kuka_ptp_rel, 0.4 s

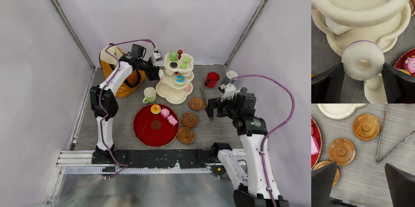R joints -5 40 49 -48 -15 -12, 217 -283 220, 77 20 -61, 25 -97 0, 82. L joints -22 124 119 -42 43 35, 467 16 210, 21 -81 -54, -96 -27 2, 61. Camera -116 16 854, 50 2 -87, -1 -100 -2

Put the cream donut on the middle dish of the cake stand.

R: GRIP(83.2)
L: PTP_REL {A1 -1.59, A2 2.04, A3 1.09, A4 2.14, A5 -1.12, A6 -1.41}
L: GRIP(54.4)
